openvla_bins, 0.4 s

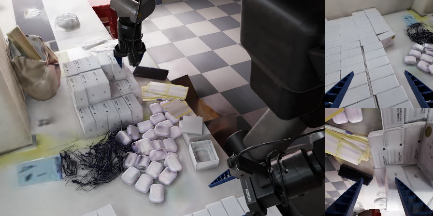R -137 -186 1253, -7 58 81, -95 20 -22, 66. L 131 227 702, -81 46 36, -4 -65 76, 101. Camera 871, 0 -75 -67

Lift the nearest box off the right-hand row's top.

134 118 138 128 128 128 167 128 128 128 128 128 128 255
